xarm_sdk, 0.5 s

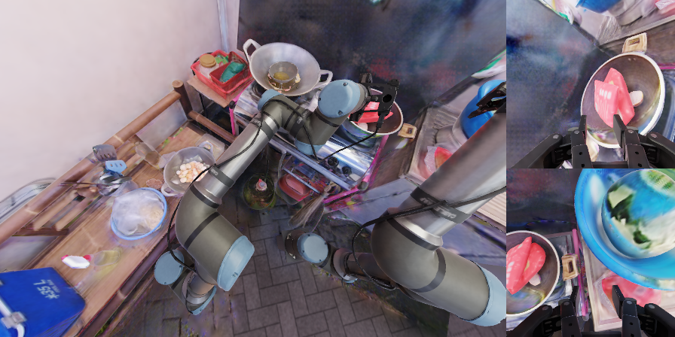R 306 -699 664, 22 -26 -94, -76 -65 0, 48. L 471 -465 590, 43 -77 -47, -69 6 -72, 39. Camera 85 -8 984, 38 -9 -92, -11 -99 5
right.set_servo_cartesian([305.6, -699.0, 664.3, -180.0, -20.0, -49.4])
right.set_gripper_position(470)
left.set_servo_cartesian([471.2, -465.2, 590.2, -123.0, -30.4, -132.8])
left.set_gripper_position(380)

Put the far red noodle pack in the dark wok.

finish()
